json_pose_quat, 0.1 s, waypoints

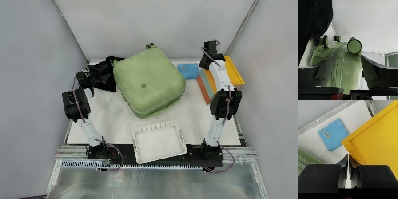R 521 -334 200, 64 -28 -71, -43 -90 -4, 0. L 523 331 166, 90 -42 -11, 13 1 99, 78. Camera -161 2 956, 49 3 -87, 1 -100 -3
{"right": {"position": [0.521, -0.334, 0.200], "rotation": [0.066, 0.900, -0.213, 0.374], "gripper": 0.000}, "left": {"position": [0.523, 0.331, 0.166], "rotation": [0.571, 0.617, 0.420, 0.341], "gripper": 0.078}}

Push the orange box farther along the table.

{"right": {"position": [0.514, -0.372, 0.200], "rotation": [0.112, 0.890, -0.259, 0.358]}, "left": {"position": [0.527, 0.331, 0.182], "rotation": [0.578, 0.614, 0.398, 0.361], "gripper": 0.079}}
